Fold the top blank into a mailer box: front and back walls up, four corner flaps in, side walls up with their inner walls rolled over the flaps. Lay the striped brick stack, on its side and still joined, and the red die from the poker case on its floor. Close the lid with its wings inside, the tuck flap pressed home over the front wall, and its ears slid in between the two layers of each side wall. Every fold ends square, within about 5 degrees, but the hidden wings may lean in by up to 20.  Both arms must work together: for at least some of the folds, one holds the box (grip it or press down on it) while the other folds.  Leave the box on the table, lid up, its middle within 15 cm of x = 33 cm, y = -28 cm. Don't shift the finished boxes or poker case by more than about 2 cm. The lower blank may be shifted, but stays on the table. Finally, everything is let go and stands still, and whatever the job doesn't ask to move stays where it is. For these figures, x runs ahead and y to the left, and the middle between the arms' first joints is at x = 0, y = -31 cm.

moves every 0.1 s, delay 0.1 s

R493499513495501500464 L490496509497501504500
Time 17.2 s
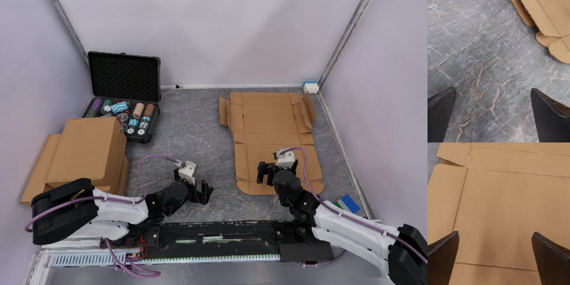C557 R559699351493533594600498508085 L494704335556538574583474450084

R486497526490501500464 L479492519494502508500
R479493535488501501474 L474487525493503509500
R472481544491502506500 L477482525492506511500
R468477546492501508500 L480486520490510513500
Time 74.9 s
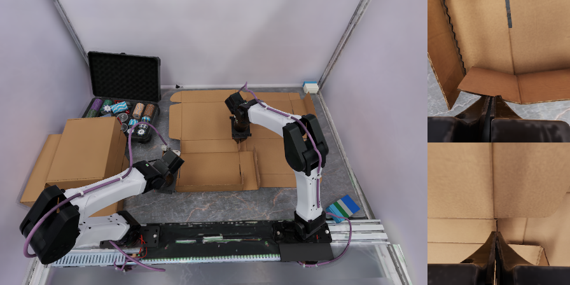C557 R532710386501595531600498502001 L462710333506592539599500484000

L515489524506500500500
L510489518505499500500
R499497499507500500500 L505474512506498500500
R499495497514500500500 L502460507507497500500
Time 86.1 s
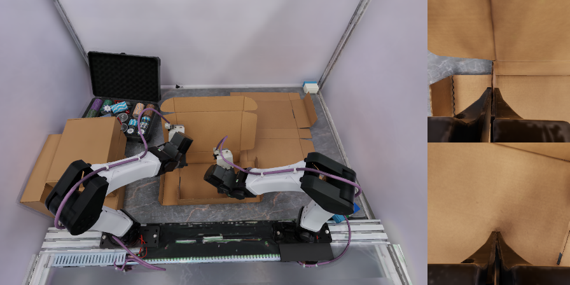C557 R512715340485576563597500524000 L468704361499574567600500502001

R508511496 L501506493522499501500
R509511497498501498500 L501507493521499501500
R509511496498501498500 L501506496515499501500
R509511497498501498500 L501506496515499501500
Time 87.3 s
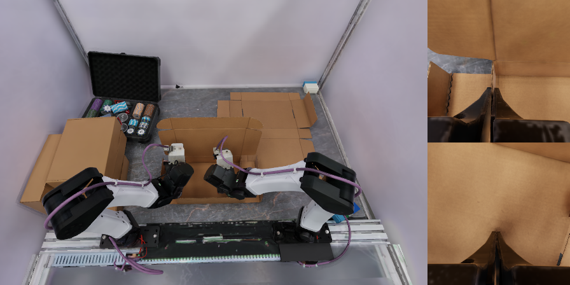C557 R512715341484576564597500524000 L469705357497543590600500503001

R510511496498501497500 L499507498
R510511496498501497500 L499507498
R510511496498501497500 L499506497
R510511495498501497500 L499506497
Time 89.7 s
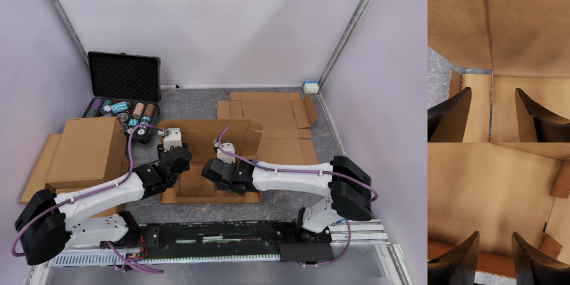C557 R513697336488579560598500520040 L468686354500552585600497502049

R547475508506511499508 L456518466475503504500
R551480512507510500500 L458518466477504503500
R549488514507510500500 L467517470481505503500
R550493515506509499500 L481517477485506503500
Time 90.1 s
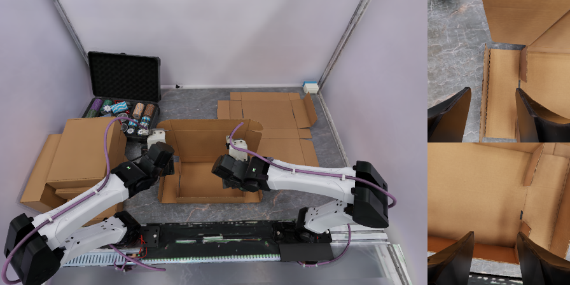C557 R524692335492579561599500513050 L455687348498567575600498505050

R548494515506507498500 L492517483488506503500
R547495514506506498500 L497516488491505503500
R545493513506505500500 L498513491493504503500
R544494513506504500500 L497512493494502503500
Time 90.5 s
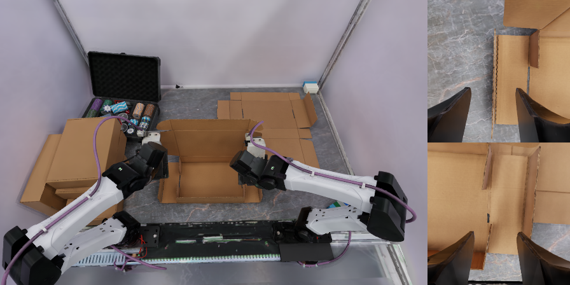C557 R538693338499578562600498504050 L452688344500572570600499502050

R541495512506504500500 L497511494495502502500
R526494510505501501500 L497510495496501502500
R511493508505499501500 L498508496497501502500
R500504507505498501500 L500517497
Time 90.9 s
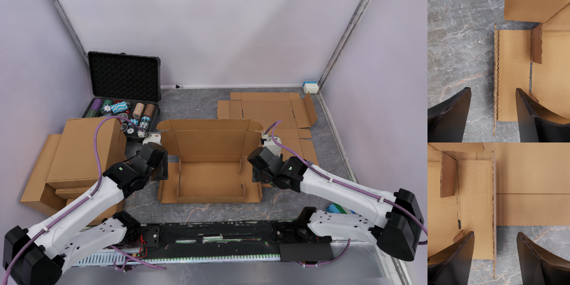C557 R550694340503578563600497499050 L452690343500574567600500500050

R496516507505499501500 L503525499
R495526507505500501500 L505532500
R493528508505500502500 L509530505503499498500
R493522511506501503500 L510522509506499496500
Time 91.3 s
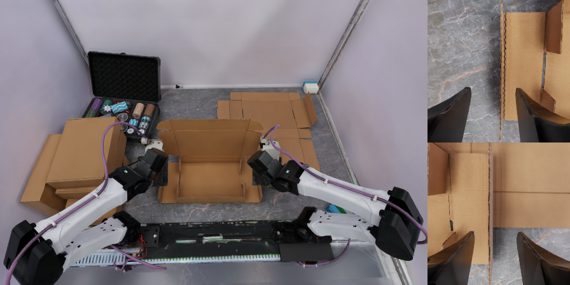C557 R551701339504579562600495500050 L450700340497578562600505499050

R495516512508501504500 L509517512507499495500
R495504512508501505494 L508506513508498494494
R495497512508501505494 L508498513508498495494
R495491512507501504487 L509493512507499495487
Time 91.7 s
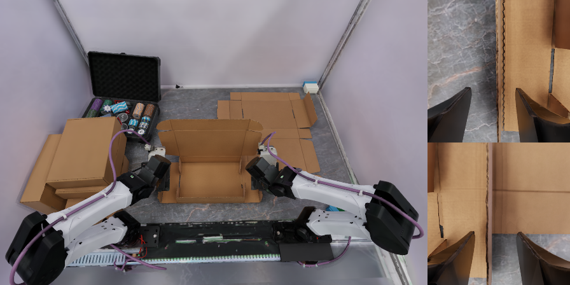C557 R551709339504579561600495501049 L450708339497579562600505498049

R495491511507501503487 L507492511506499496487
R497492509506500502488 L505493509505498496488
R498492508505500502495 L505494508504499497495
R500493507505501501500 L504495506504499497500
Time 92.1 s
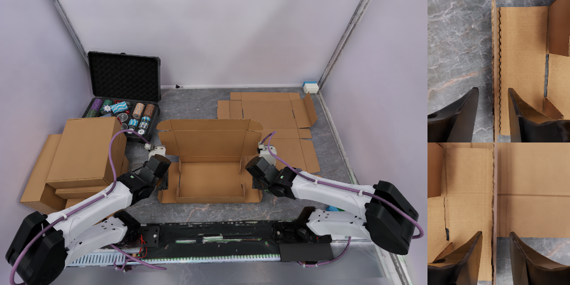C557 R549709340502578563600497501032 L451707341499577564600503499032

R501494505504501500500 L503496505503499498500
R502496504503501500500 L501497503
R503498502
R503499501
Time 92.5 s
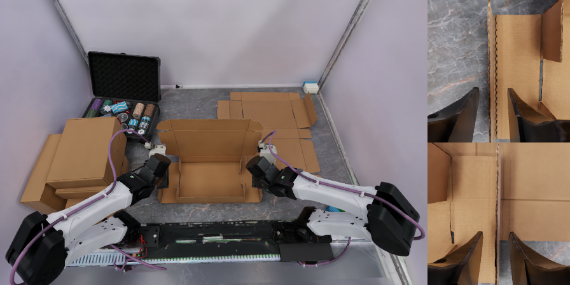C557 R549707341500576566600499501031 L452706342500575566600501499031

R502500500
R501500500500500499494 L499500500500499500494
R501501500500500499494 L499500500500499501494
R501501499499500500487 L499500500500499501487
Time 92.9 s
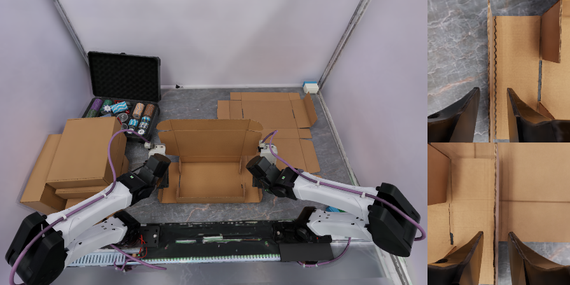C557 R549707342501575566600499500029 L453706342500575566600500499030

R500501499499500500487 L499501500500500501487
R500501499499500500488 L499501500499500501487
R500501499499500500491 L499501499499500501491
R500501499499500500493 L500501499499500501492
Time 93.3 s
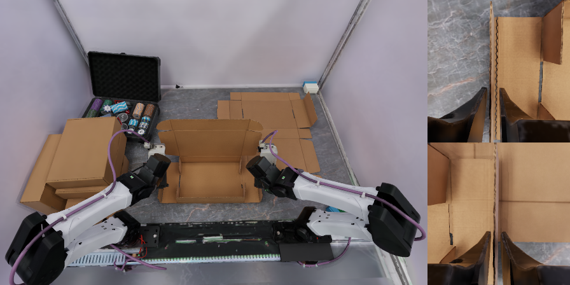C557 R549707342501575567600499500011 L452706342500575567600500500011

R500501499499500500494 L500501499499501500494
hold
R498501499 L502500499
R498501499 L504500499
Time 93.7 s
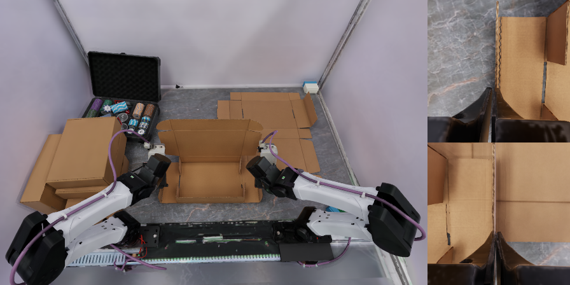C557 R550707342502575567600497500002 L451706342498574567600503501002

R498501499 L504500499
R495488504 L505487503
R492476509 L507475508500500498500
R484464518 L513463515
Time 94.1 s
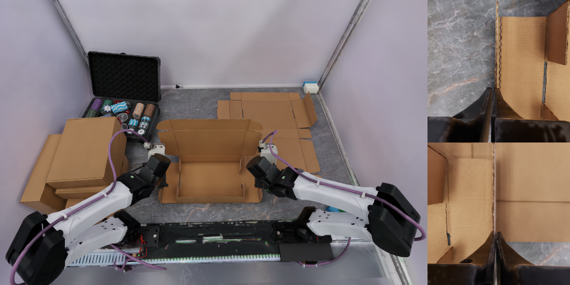C557 R550706342502575566600497500002 L451706342498575566600502500002

R476455526501499502500 L519454523
R469460527501498503500 L524459525
R469468524501498503500 L525467521
R474477518 L521478515
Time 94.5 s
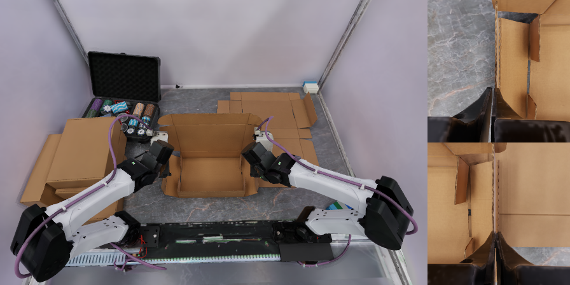C557 R543696349502575566600498500002 L456694349499575566600501500002

R484485510 L513485509
R484487507 L513488506500499501500
R484489505 L513490504
R482489505 L514490504
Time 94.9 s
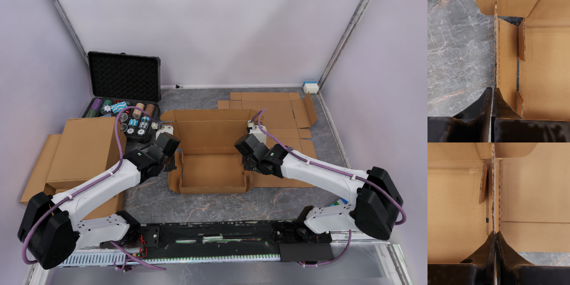C557 R539693352501576565600497501002 L461691352500576566600500500002

R483489504 L513491504
R485489504 L510492503
R489489503 L507492503502498502500
R489490503 L506494503502498501500
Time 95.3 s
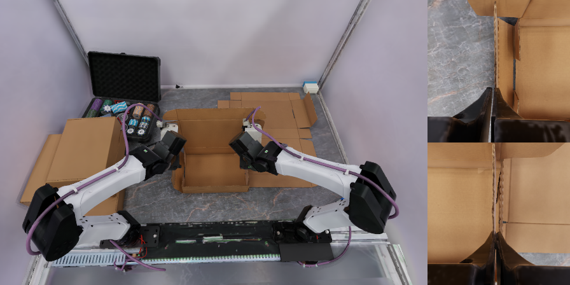C557 R535693353501576564600497502002 L465691353500576565600500500002

R488492503503500502500 L506495503
R488494503503500503500 L505498503
R488496503503500503500 L505501503
R489496503503500504500 L505501503
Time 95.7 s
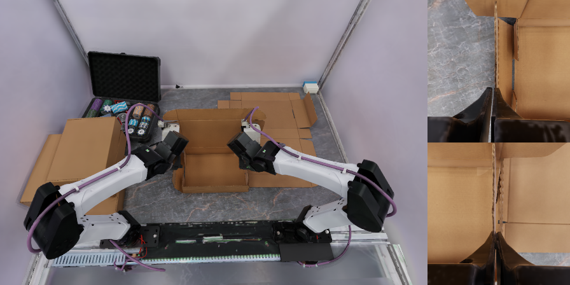C557 R535693353503576564600495502002 L465691353499576565600501501002

R489496503503500504500 L505501503
R489495503502500504500 L505500502
R489495503502500504500 L505500502
R489495503502500504500 L505500502
R489495503502500504500 L505500502
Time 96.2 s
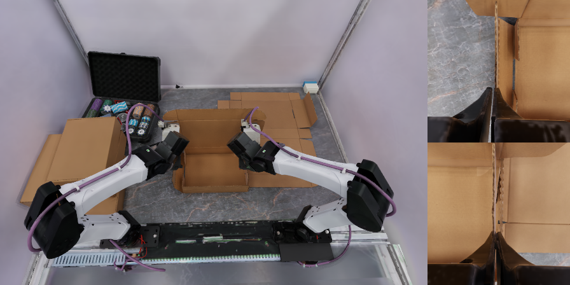C557 R535693353503576565600494502002 L465691353498576565600502501002

R489495503502500504500 L505500502
R489495503502500504500 L505500502
R490495503502500504500 L505500502
R490495503502500505500 L505499502
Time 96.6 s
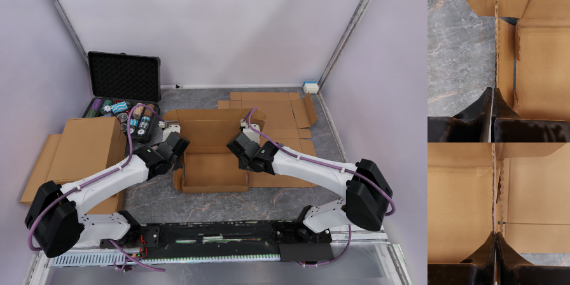C557 R535693353504576565600494501002 L465691353497575566600503501002

R491495503502500505500 L506499502
R491495502502500505500 L506499502
R491495503502500504500 L506499502
R492495503502500504500 L506499502
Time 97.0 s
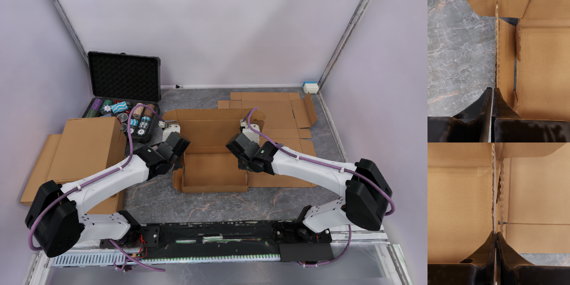C557 R535693353504576565600494501002 L465691353496575566600504502002

R493495503502500504500 L506499502
R495497502501500503500 L506499501
R495497502501500503500 L507499501
R495497502501500503500 L507499501500500497500
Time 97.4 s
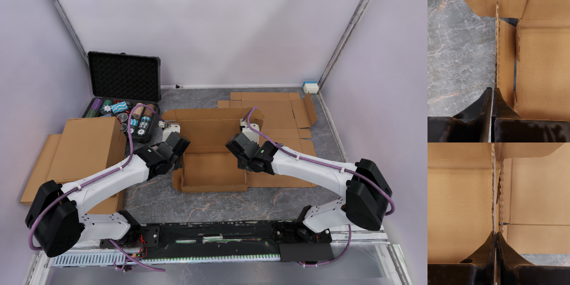C557 R534692353504575566600494501002 L465691353495574567600504502002

R495498502 L508495501500500497500
R496498501 L509491501500500497500
R497499501 L512490500499501497500
L512491499499500497500
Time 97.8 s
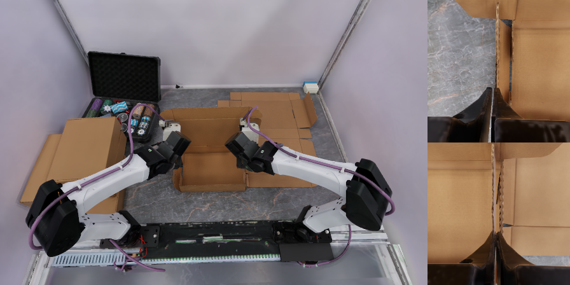C557 R533692354502574567600497501002 L465690354495574567600504502002

R509503498498500496500 L508494497
R511505497498500495500 L510494498
R511506497498500495500 L510494498
R512505498499500494500 L508493499
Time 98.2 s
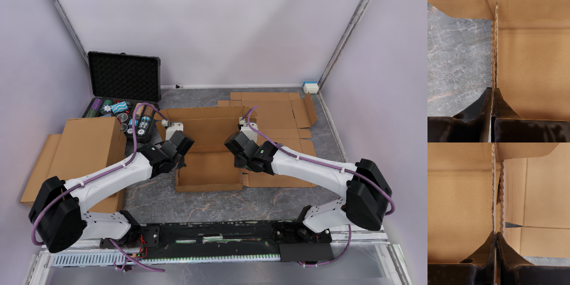C557 R529691354497574567600503502002 L468690353497575566600503502002

R512506498499501494500 L507492500
R512507498499501494500 L506493501
R512507498499501494500 L506493501
R512507498499501494500 L506493500
R512507498499501494500 L506493500
R512507498499501494500 L506493500
R512507498499501494500 L506493501
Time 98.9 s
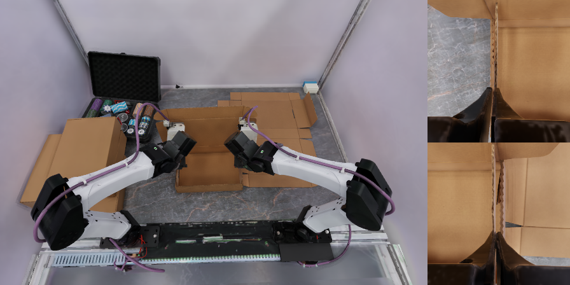C557 R529691354497575567600503502002 L469690353495575566600504503002

R511507498499501495500 L505493502
R510507499499501495500 L504493502
R508506498499500496500 L502495502
R505504498 L501497501
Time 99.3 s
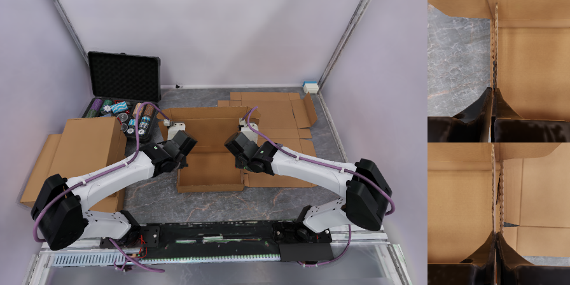C557 R531692354499575567600500501002 L470689353497575566600502502002

R503503498
R502502499 L499498501
R501502499 L498499501
L498499501
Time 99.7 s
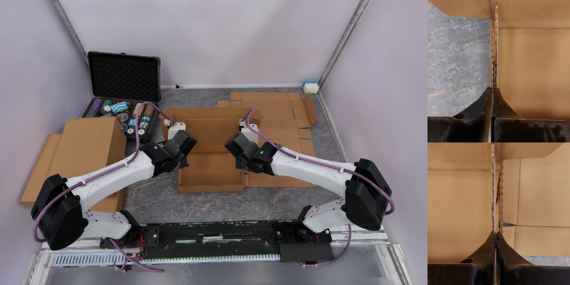C557 R532693354500575566600498501002 L471689353498575566600501502002

L498499501
L498499501
L498499501
L498499501
L498499501
L498499501
L498499501
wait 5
R501500499500500500540 L499501501500500501540
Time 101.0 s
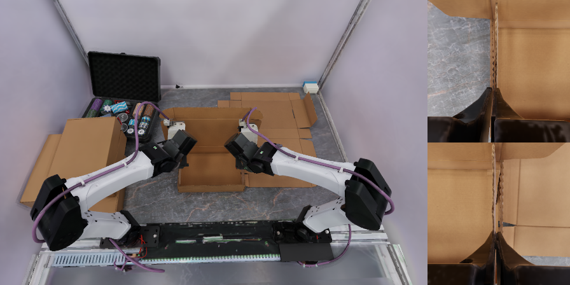C557 R532693354500575566600498502002 L471688353499575566600500502002

R501500499500500500540 L499501501500500501540
R501500499500500500532 L498501500500500501532
L497502499
L497502498
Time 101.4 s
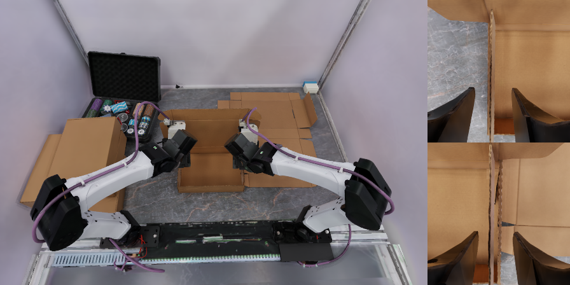C557 R532693354501575566600498502041 L471688354499574567600499502041

L497502498
L497502498
R487492500500500508500 L510502498499500495500
R475484501500500515500 L524502497498500488500
R463493501500500521500 L536511498498500481500
R454500504501501526500 L546519497498501475500
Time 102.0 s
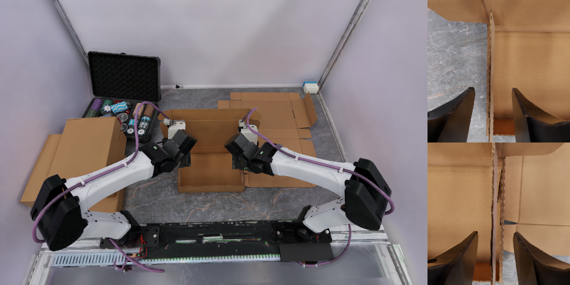C557 R530694353498576565600501502042 L473687354501574568600497502041

R458501505503501523500 L540522497498501480500
R467503503502501516500 L530523494496501487500
R486492503501501510500 L512507495496501492500
R501481503501501508500 L496494495497501494500
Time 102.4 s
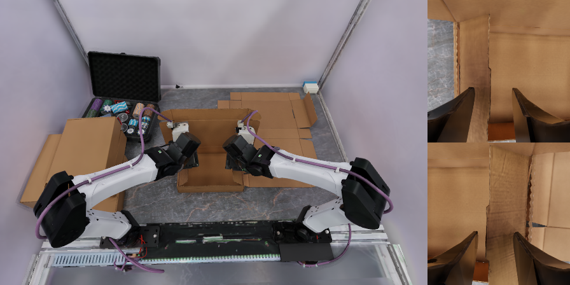C557 R522695353486575565599516502042 L481690355512572569598482502041

R519482503501501506509 L478496495497501495509
R533485502501501505509 L464500495497501497509
R535494501500501503506 L464510492495502499506
R524515499499499498500 L476533489493504505500
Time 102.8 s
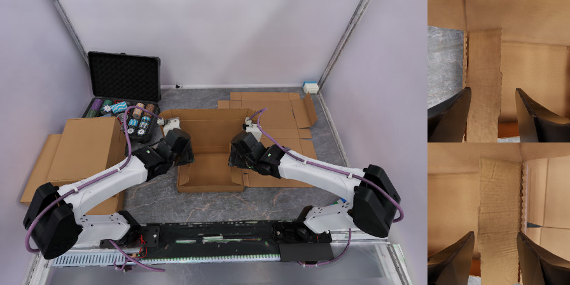C557 R526691354483573566598522501050 L477685356515569571597475504050

R510528498499497495500 L490547487493506507500
R502528499500497495500 L497546488493506507500
R498525503501498493500 L500543492495504509500
R495518507503499492500 L504533497498503510500
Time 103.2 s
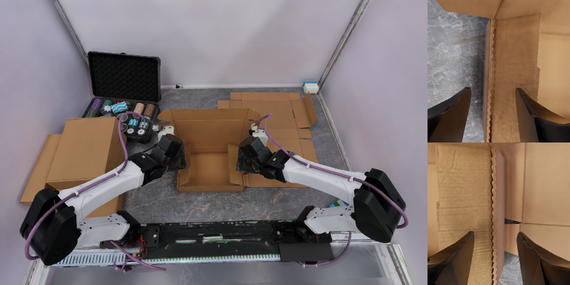C557 R534699352488576563599516500050 L469694354510573568598482504050

R495517508504500490500 L505532498499503511500
R497514507504500490500 L501529497499502510500
R498510507505501492500 L497526497499500509500
R499506509505501494500 L497522497500500507500
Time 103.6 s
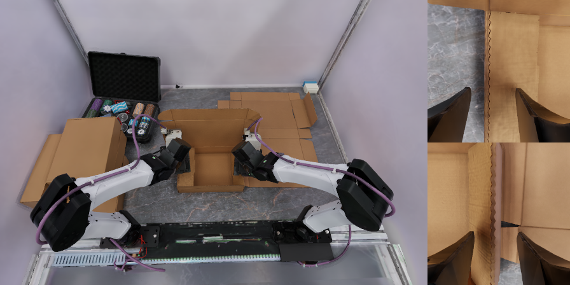C557 R533706352493578562600508502050 L471700354506574567600490502050

R498505508505501495500 L497522496499500506500
R499505508504501496500 L497522495498500506500
R499505506504501496500 L497522495498500506500
R499506506504501496500 L497522494498501506500
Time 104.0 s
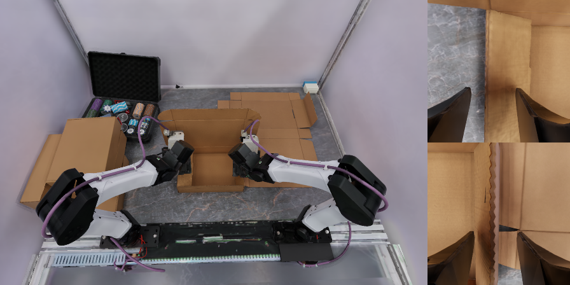C557 R533709352497577563600502502050 L470704355501574567600496503050

R499505505504501496500 L497520494498501505500
R499504505503501497500 L496518494498501504500
R500501505503501498500 L497515493498501503500
R500499505503501499495 L497514493498501503495
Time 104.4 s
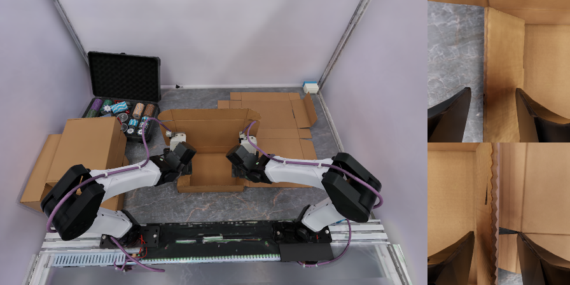C557 R533711352499577564600500502050 L470706355499574568600498503050

R500498505504501499495 L497513493498501503495
R500498505503501499490 L496514493497501503490
R500499504503501499490 L496514492497501503490
R500499502502500499490 L496512493497500503490
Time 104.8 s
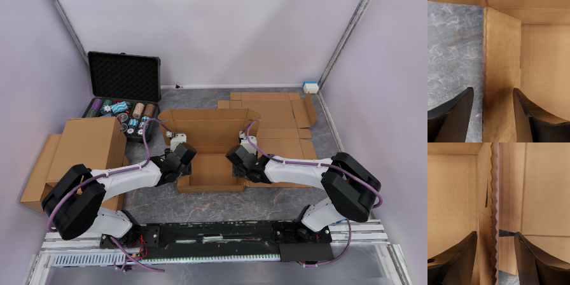C557 R533710353500576565600499501042 L470707355499574568600499502041

R499499501501500499490 L498507495498500501490
R500499500500500499490 L500502498500500500490
R500500500500500500490 L500501499500500500490
R500500500500500500490 L500500500500500499490
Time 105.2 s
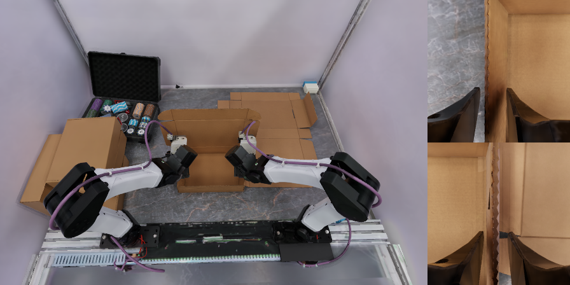C557 R533710354500575566600498501029 L470709353498575566600501501029

R500500500500500500490 L500499501500499499490
R500500500500500500490 L500499501500499499490
R501500500500500500491 L500499501500499499491
R501500500499500500493 L500499500500500500493
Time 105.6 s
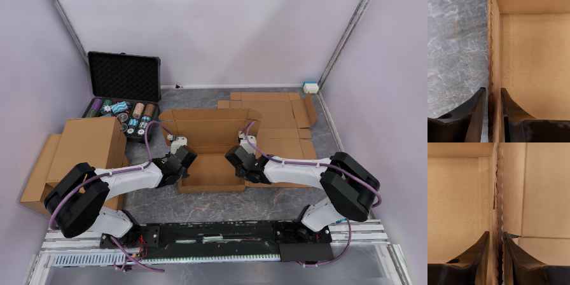C557 R533710354500575566600499501016 L470710353498575566600501501016

R501500500499500499494 L500499500500500500494
R500500500499500500495 L500499500500500500495
R499500500500500501495 L500499500500500500495
R499500500500501501495 L500499500500500499495
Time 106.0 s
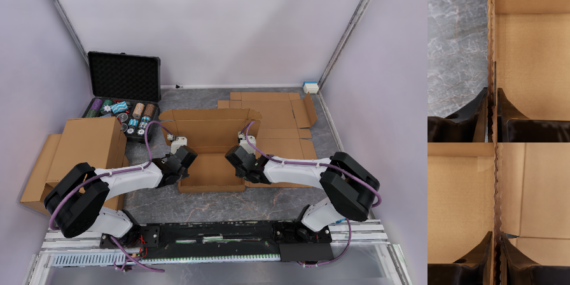C557 R533710354501575566600497502009 L470710353498575566600502501008

R499500500500501502495 L500499500500500499495
R499500500500501502505 L500499500500500499505
hold
R498500499
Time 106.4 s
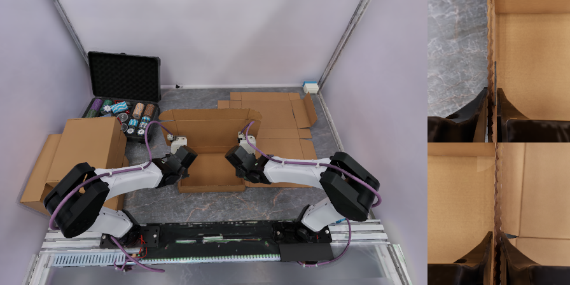C557 R533710354501575566600496503008 L470710353498575566600502501008

R498500499
hold
R499500500500501502529 L501500499500500499523
R499500500500501502529 L501500500500500499523
R499500500500500501523 L501500500500500500519
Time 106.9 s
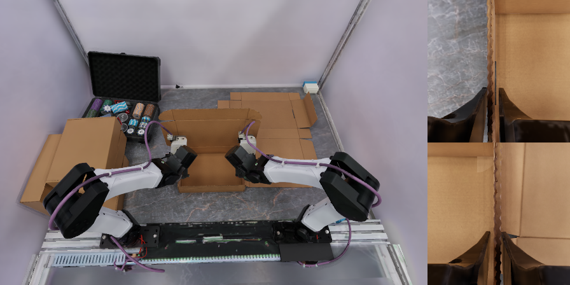C557 R533710354501575566600498501024 L470709353498575567600501501020

hold
hold
hold
hold
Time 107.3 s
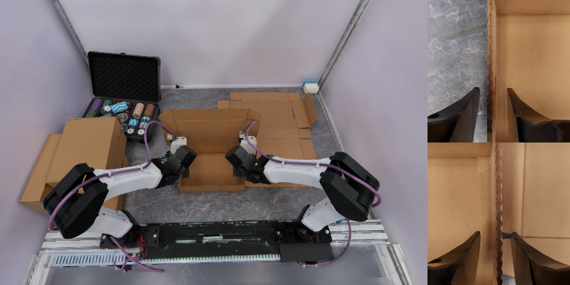C557 R533711354501575566600499500036 L470709353498574567600501501030

R500479496 L500481496
R500458492 L500460493
R504444491 L497445491
R504437493 L496435493
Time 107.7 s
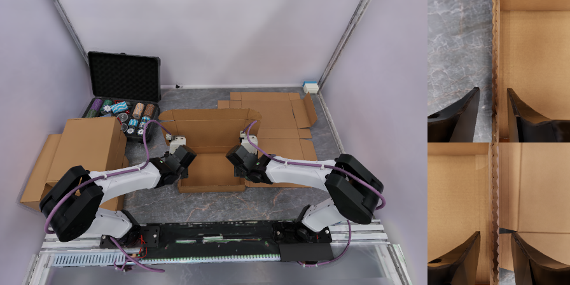C557 R533706353500575566600499501036 L469705352498575566600501502030

R519452495499505498500 L481448492
R534469495496510495500 L466463490497500504500
R532485495496510494500 L468480491496500505500
R538491500497512496500 L464485495496501505500
